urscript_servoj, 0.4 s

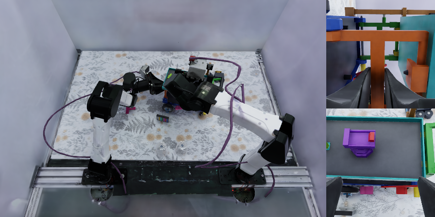R joints 57 89 88 -53 59 51, 304 -76 272, 89 -21 -41, -24 -97 -2, 87. L joints -16 129 62 66 56 -90, 419 23 118, 32 -95 0, 0 0 100, 14. Camera -194 36 937, 50 1 -86, 0 -100 -1
servoj([1.0033, 1.5514, 1.5444, -0.9195, 1.0329, 0.8832]) # right
rq_move(13) # right
servoj([-0.2764, 2.2451, 1.0877, 1.1571, 0.9788, -1.5779]) # left
rq_move(217) # left

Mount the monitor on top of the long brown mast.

servoj([1.1323, 1.7443, 1.6841, -1.1960, 1.0756, 1.2187]) # right
rq_move(10) # right
servoj([-0.2815, 2.2404, 1.0820, 1.1545, 0.9746, -1.5773]) # left
rq_move(255) # left
